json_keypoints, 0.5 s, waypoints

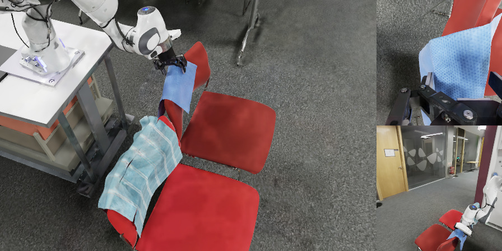R 529 157 736, 26 12 -96, 94 19 28, 88. Camera 938 -782 1705, -21 56 -80, 94 35 0
{"arm": {"points": [497.4, 141.7, 850.5, 477.8, 146.5, 720.5, 579.3, 166.6, 750.7]}}

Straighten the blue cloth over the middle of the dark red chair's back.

{"arm": {"points": [501.6, 142.2, 840.2, 482.0, 147.1, 710.2, 583.5, 167.4, 740.3]}}
